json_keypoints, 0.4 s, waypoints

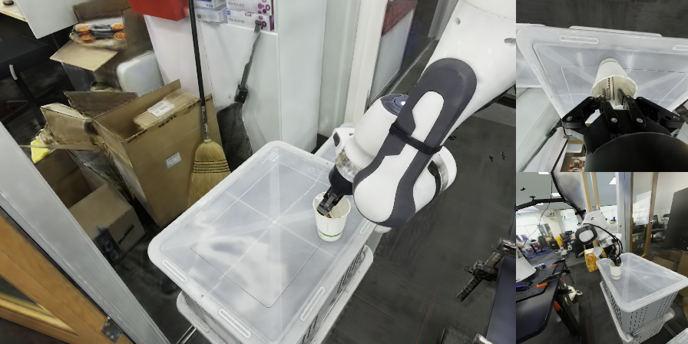R 554 -76 99, 32 -1 -95, 2 100 -1, 34. Camera 355 402 711, 47 -55 -69, -80 -59 -7
{"arm": {"points": [514.8, -74.4, 212.1, 553.3, -102.9, 98.9, 554.2, -49.4, 98.4]}}

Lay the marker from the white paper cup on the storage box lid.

{"arm": {"points": [514.8, -74.6, 212.1, 553.0, -101.6, 98.7, 554.3, -51.2, 98.4]}}
